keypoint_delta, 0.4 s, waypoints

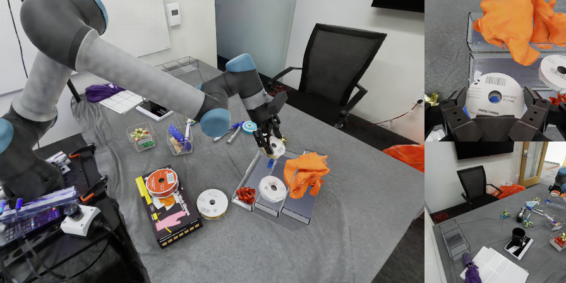R 184 488 519, 42 87 -26, -52 0 -85, 78. Camera 617, -4 67 74, 100 5 0

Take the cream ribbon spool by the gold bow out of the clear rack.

R407517528472504470513505539
